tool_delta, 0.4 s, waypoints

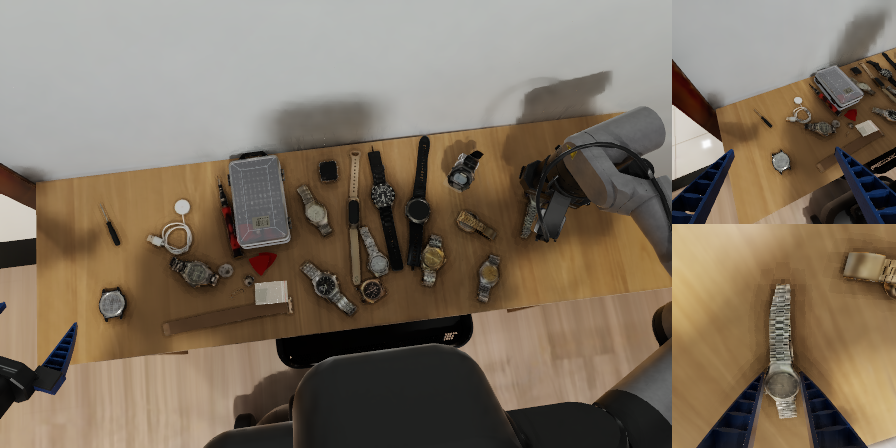R 379 1010 287, 0 100 0, -94 0 34, 33. L -407 770 41, 22 59 77, 96 -1 -27, 101. Camera 1031, 0 97 22, 100 0 0

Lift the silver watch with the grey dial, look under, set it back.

R469474488500500501490
